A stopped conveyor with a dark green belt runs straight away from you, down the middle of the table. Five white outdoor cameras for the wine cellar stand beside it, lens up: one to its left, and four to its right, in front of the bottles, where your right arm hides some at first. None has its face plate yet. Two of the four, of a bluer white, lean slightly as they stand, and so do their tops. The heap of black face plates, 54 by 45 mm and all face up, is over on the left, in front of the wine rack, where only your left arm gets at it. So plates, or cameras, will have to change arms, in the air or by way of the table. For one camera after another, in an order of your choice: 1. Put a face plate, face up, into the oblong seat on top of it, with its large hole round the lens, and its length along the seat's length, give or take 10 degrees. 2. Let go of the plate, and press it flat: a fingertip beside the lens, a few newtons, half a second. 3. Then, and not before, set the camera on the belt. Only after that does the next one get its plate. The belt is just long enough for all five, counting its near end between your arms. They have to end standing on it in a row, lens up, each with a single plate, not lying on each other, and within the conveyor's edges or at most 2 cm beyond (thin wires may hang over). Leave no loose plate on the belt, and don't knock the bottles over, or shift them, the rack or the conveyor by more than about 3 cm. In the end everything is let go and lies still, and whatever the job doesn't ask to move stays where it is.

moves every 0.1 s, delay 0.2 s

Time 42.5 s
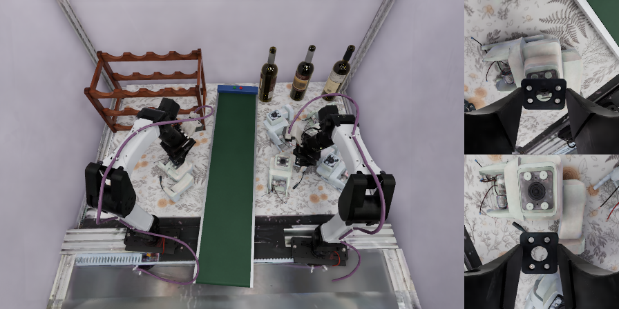C562 R561716359449586507520504598043 L453716360525596514568493427051

R487489500504496506500 L566505471513475495500
R488489501504497506500 L567513472513475494500
R488489501504497506500 L568521475513477493500
R488489501505497506500 L568527477513478492500
R490490501504497505500 L562531481511481492500
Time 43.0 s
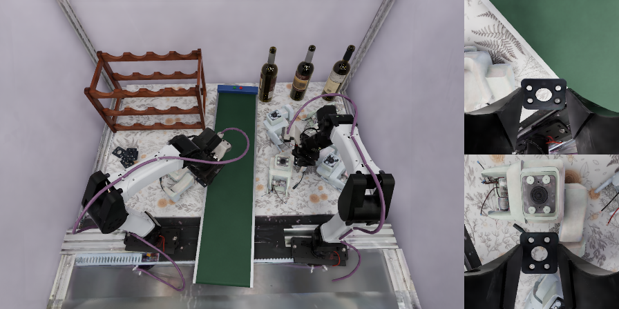C562 R559716359448585506518504598043 L477720341521595522575498434051

R493491501504498504500 L556532483510484492500
R496492501504499502500 L539526495509487492500
R499493501503499501500 L527521507509490491500
R500495501 L515512516508491492500
R501499501 L511506518508492493500
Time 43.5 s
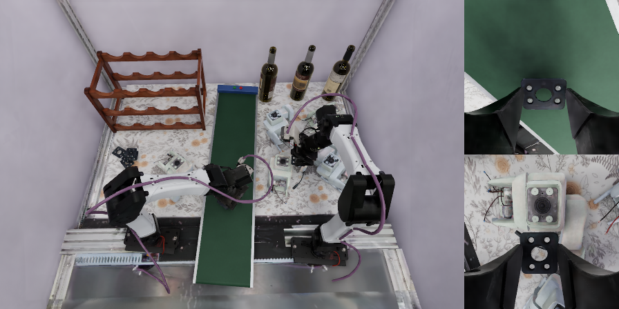C562 R556713359444582507516503599043 L495736327518595527579502439051

R501500501 L510500517507493494500
R501501501 L509497517507493494500
R501501501 L507496515507494495500
L507496515507494495500
L506496515506494495500
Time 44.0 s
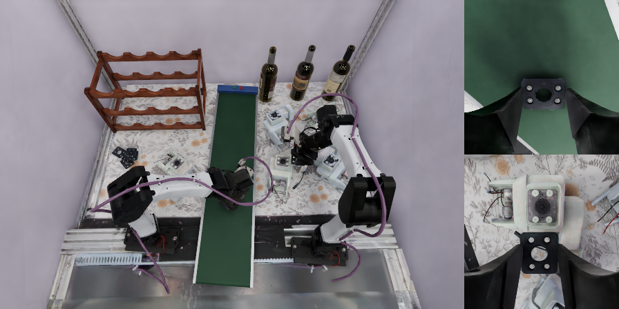C562 R556713359443582507515502599043 L496739328519594528580501441051

L506496514506494495500
L505496513505495496500
L504496510504496497500
L503497506503498498500
L502498502
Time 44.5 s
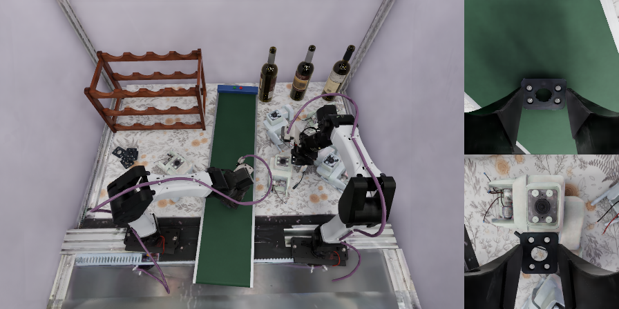C562 R556713359443582507515502599043 L497738331521592533583502444051

L501498500
hold
L499499498
L499499498
L499499498
L499499498
L499499498
L499499498
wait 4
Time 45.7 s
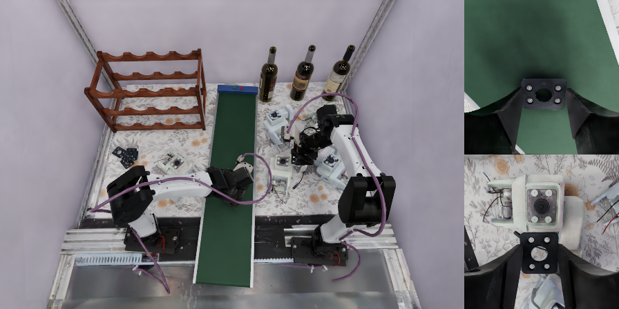C562 R556713359444582507515502599043 L497738332521591535584502445051

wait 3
R493501505501502500500 L499503499
R486502510501504499500 L500505499
R472503513501504500500 L500505500499500500518
R462505514501504500500 L501503500500500499518
R467509511501503500500 L503502500500500499515
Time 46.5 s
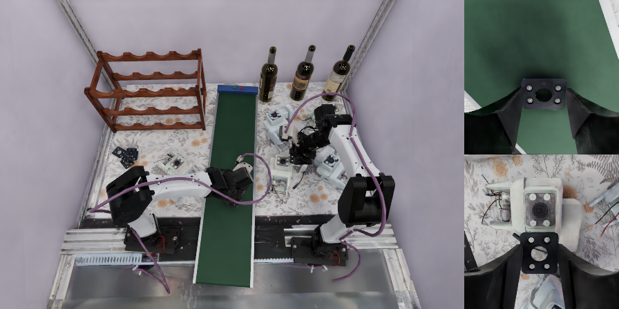C562 R553713360444583508515501599043 L496738331521591535584502445053

R477511508501503501500 L503502500
R491512505500503501500 L505500501
R498515500499503500500 L505500502
R500514496498502500500 L505500501
R500512495 L505500501
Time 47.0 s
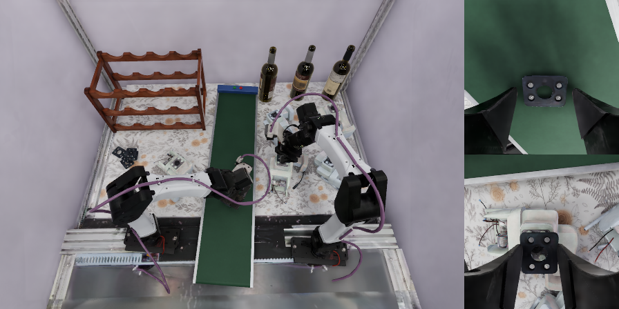C562 R543715363444582509515499599043 L496739331520592535584503445068

R500508497 L504500501
R500506497 L502500501
R500506496
R500506496
R500505496
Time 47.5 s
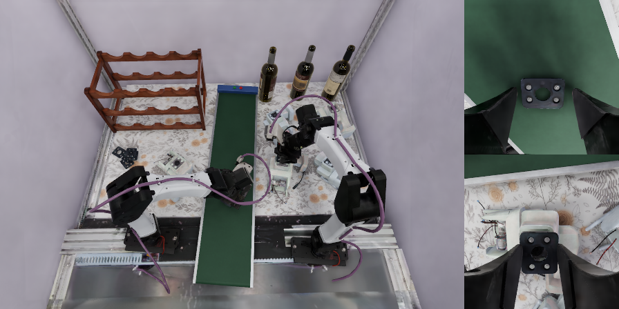C562 R543717363444582509516500599043 L497739332521591535584501445068

R500503498
hold
hold
hold
hold
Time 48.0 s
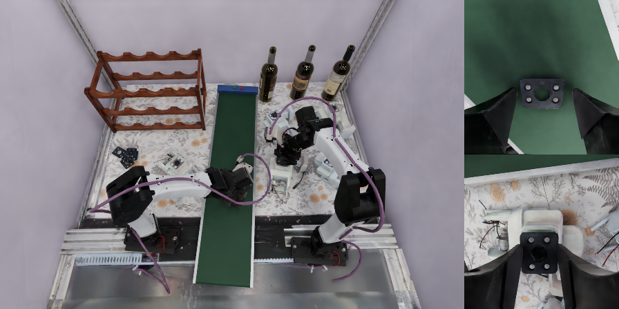C562 R544719362444583508517501599043 L497739331522591535584501445068

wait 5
R500500499499500500500 L500487500
R500502499 L499473499
R500502499 L489459507500499500507
R500502499 L479449515500498499507
R500501499498500500524 L455450524501495500505
R500501499499500500524 L436455530501493501500
R500501499499500500519 L426461532502492502500
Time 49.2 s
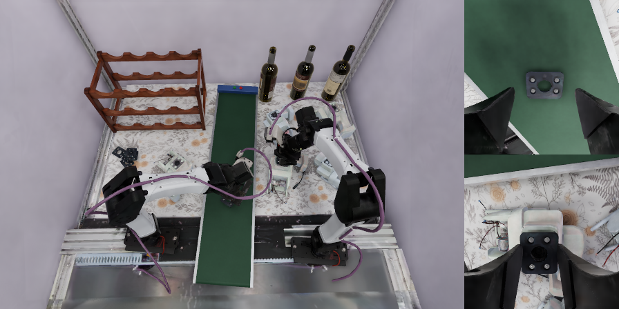C562 R544719362444583508517501599046 L494728335522591536585500448075

L424465531502492501500
L424474531503491502500
L425481532503491501500
L425489532503491501500
L425494532503491501500
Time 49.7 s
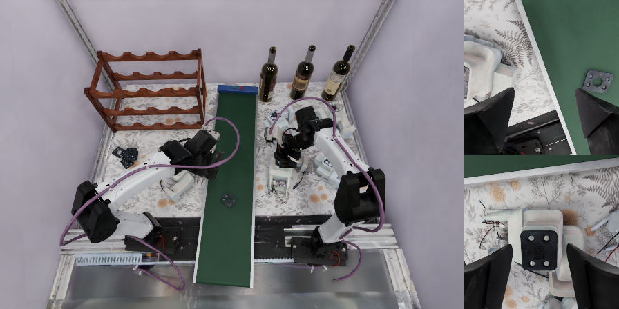C562 R544719362444583508517501599066 L468713352518587545594499466075

R500488499 L423499528503491501500
R500476499501500500500 L424500525504491501500
R503474504 L424504523505491500500
R506476510502500501500 L424506523506492500500
R515486519 L423509522507492500500
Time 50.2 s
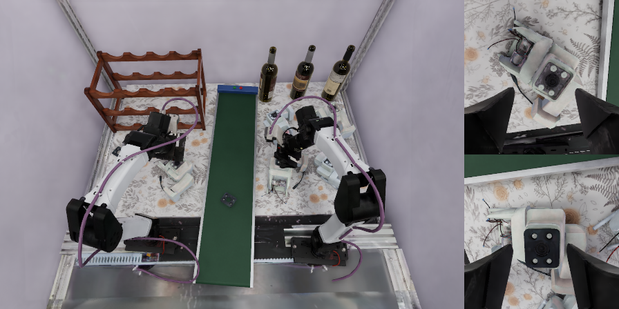C562 R544716362444583508517502599066 L435712365505587550599500489075

R522494528502499501500 L423511523508492501500
R521508526501499500500 L423513525508493502500
R515517517500499501500 L422513527509494502500
R505514506 L429514524508495502500
R500510502501498501500 L435514521508495502500
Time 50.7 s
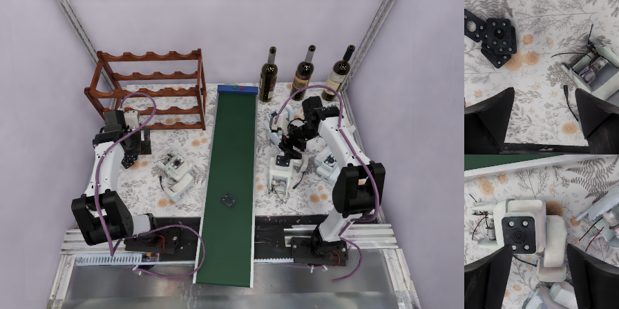C562 R549715369445583508519502598066 L406716371495584553600500509075

R499507502 L458515517506498502500
R499504504502498501500 L476517516505500501500
R500502505502498502500 L492512514504502501500
R500502505502498502500 L499510511503503500500
R500502505502498502500 L501507506502503500500
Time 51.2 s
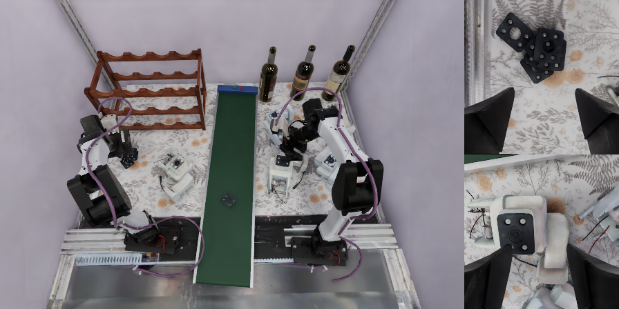C562 R550718368446584507519504598066 L386727375490584553598500519075

R500501505502498502500 L502505503501503500500
R499500504502499502500 L503504501
R498500503 L503503501
R499499502 L503503500
L502503500
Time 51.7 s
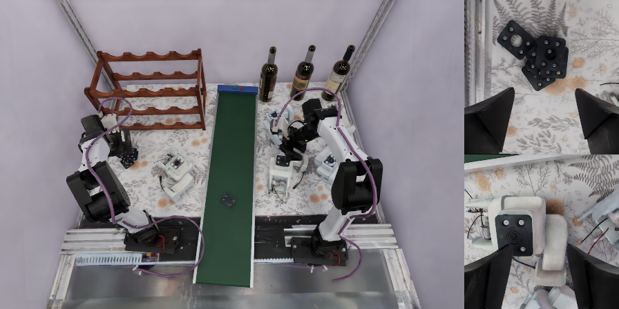C562 R549718369445583507517503599066 L386728376490584554598500518075

L502503500
L502502500
hold
hold
hold
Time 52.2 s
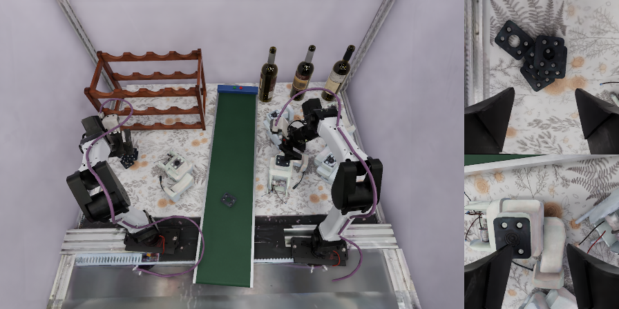C562 R549718369444583507516503599066 L386728376491583554599500517075

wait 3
R501503500500500499500
R502507501501500498500
R504510500500500497500
R506512500499500495500
R507511501499500495500
R508513500498500494500
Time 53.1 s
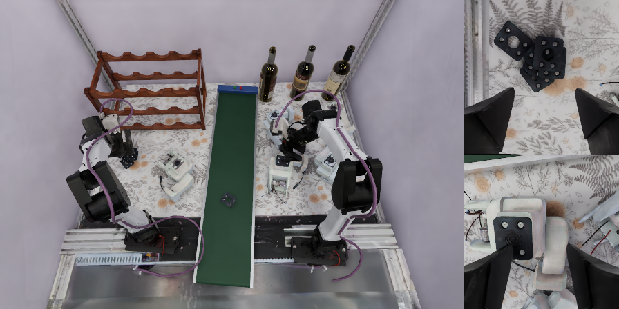C562 R549720369444583506516504599066 L386729376491583555599500516075

R508513500498500494500
R508512500499500494500
R508512500499500494500
R508512500499500494500
R508512500498500494500
R508512500498500494500
R504500502501500497500
R499488504503500500500
R497478503504500501512
R496468503504500502512
R492466501506499509509
R486463500507497516500
R482465493510497529500
